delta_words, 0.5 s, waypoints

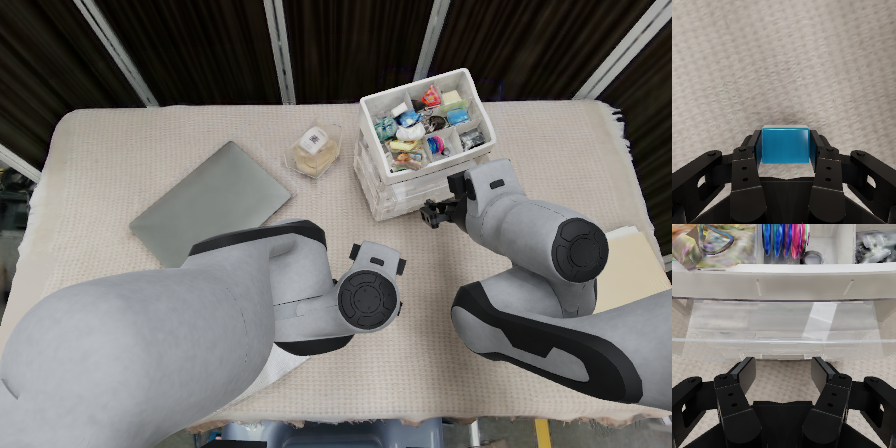R 207 689 294, -19 82 54, 94 0 34, 53. L 58 791 130, 6 98 17, 95 0 -33, 40. Camera 831, 0 94 34, 100 0 0

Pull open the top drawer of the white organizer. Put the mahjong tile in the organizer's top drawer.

R right 15 up 2 near 44 tipnear 3 tipright 1 close 1 L left 4 up 41 near 7 tipaway 0 close 40
